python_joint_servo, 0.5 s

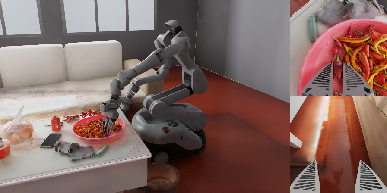R joints -67 0 -1 -102 -1 -54 0, 436 -228 -184, 51 0 -86, 2 -100 2, 119. L joints -37 43 122 -59 -153 22 42, 665 410 24, 31 21 -93, 56 -83 0, 29. Base. Camera 948 1907 836, -33 -88 -34, -94 35 0
right.servo_j([-1.173, -0.008, -0.015, -1.777, -0.016, -0.937, 0.003])
right.gripper.move(0.119)
left.servo_j([-0.654, 0.742, 2.136, -1.028, -2.676, 0.380, 0.736])
left.gripper.move(0.029)
base.move(0.000, 0.000, 0.000)

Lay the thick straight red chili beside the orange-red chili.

left.servo_j([-0.654, 0.745, 2.136, -1.035, -2.673, 0.378, 0.733])
left.gripper.move(0.016)
base.move(0.000, 0.000, 0.001)
